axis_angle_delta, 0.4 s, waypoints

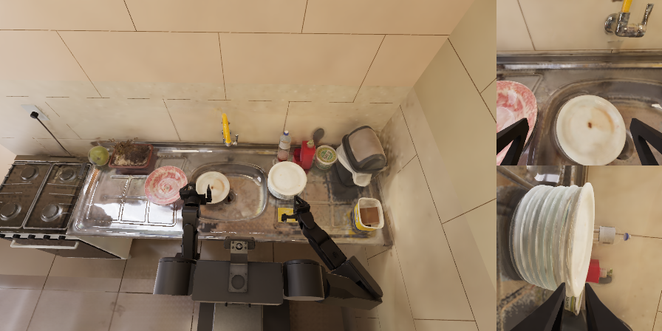R 406 -252 128, 94 24 -24, 23 7 97, 19. L 441 226 173, 93 -1 -37, -1 -100 -1, 99. Camera -90 -38 1305, 50 2 -87, 2 -100 -1

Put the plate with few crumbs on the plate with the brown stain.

right position: 3.4 0.9 -0.8; rotation: 0.84 0.25 0.49 0.4; gripper: 2.0
